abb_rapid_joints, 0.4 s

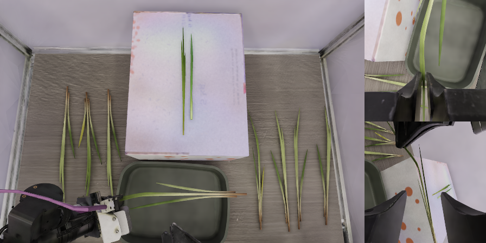R joints 79 61 51 3 31 -55, 171 14 328, 66 75 -10, 45 -28 85, 52. L joints -22 72 83 -64 34 45, 237 128 282, 25 -71 -66, -96 -24 -11, 6. Camera 298 -5 851, 21 -2 -98, -1 -100 2
T_ROB_R: MoveAbsJ [79.3,60.5,51.4,2.6,31.2,-55.3], vmax, fine, tool0;
T_ROB_R: g_MoveTo 51.7;
T_ROB_L: MoveAbsJ [-21.8,71.6,83.0,-63.6,34.5,44.8], vmax, fine, tool0;
T_ROB_L: g_MoveTo 5.5;

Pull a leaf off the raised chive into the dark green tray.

T_ROB_R: MoveAbsJ [76.5,60.8,50.0,4.6,27.9,-55.8], vmax, fine, tool0;
T_ROB_R: g_MoveTo 52.4;
T_ROB_L: MoveAbsJ [-32.9,81.4,94.2,-68.6,31.6,48.1], vmax, fine, tool0;
T_ROB_L: g_MoveTo 2.0;
